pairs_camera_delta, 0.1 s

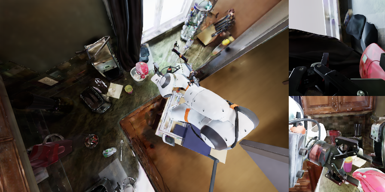R 90 -277 857, -23 -81 54, 9 53 84, 85. Camera 988, 0 -23 -97

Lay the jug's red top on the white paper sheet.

position x=-6 y=+6 z=+36 rotation rx=+3.1 ry=-0.9 rz=+0.3 grip=+1
